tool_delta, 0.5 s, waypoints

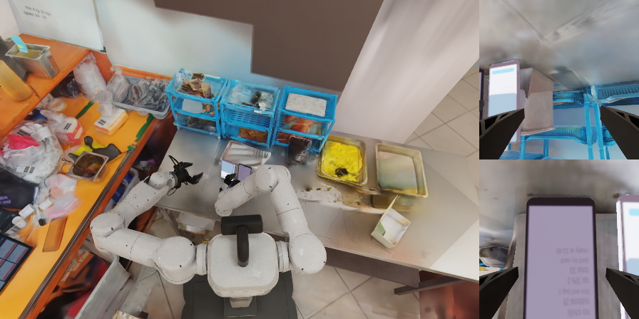R 29 1223 683, 34 49 81, -92 0 39, 89. L -223 1195 714, 56 53 64, -75 -1 66, 89. Camera 1314, 1 84 55, 100 -1 0

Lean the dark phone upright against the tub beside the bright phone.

R505494463500500500501 L500500500500500500501
